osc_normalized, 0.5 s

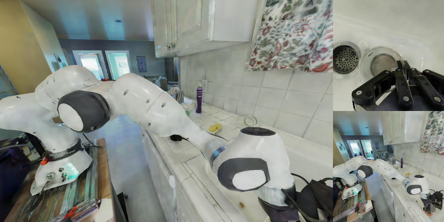R 545 -649 102, 7 -36 -93, -98 -18 0, 9. Camera 215 -601 585, 46 80 -38, 85 -52 -7

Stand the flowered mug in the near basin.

[0.001, 0.002, 0.002, 0.002, -0.003, 0.009, 1.00]
